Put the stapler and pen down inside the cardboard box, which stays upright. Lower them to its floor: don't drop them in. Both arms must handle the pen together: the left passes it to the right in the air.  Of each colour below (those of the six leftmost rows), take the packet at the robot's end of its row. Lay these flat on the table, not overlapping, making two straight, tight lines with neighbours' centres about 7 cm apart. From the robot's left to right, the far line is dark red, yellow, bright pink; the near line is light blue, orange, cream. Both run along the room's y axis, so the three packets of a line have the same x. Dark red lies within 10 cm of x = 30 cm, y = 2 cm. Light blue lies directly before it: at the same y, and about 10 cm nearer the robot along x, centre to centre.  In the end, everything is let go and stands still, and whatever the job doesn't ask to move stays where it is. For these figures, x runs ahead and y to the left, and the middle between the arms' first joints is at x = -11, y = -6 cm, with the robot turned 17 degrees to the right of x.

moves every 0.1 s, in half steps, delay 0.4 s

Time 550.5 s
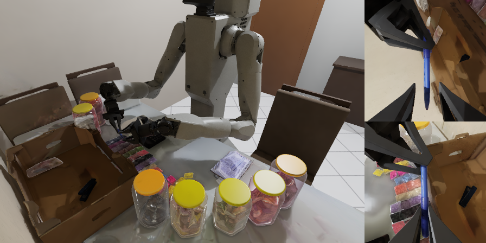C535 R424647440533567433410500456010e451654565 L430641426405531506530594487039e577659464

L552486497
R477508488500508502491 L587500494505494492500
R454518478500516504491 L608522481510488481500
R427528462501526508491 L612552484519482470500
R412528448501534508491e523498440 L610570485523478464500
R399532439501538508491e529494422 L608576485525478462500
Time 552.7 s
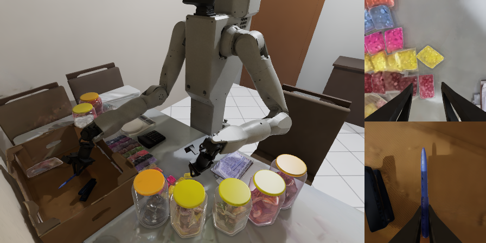C535 R369696417463582457414487549010e465637517 L517694415474596514573509568047e621652465

R500512496 L508494479
R502510496e487498507 L503494490e512480477
R500508496e485500509 L502498496e518476473
R496504500 L507498493
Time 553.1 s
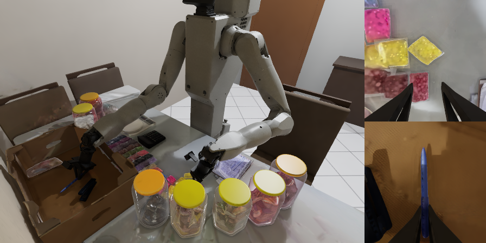C535 R369702416463584460416488553010e464634513 L519700413481596520570499572047e621649459

R489500509 L505494486
R492498505
L500502504
hold
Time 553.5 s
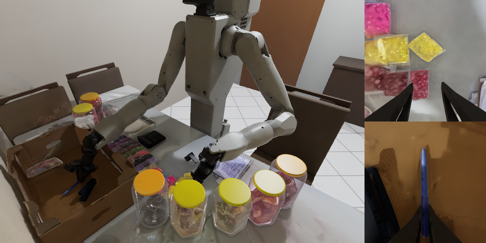C535 R372704414464584459415489552010e464634513 L519700412482596520569498572047e623647456

hold
hold
hold
hold
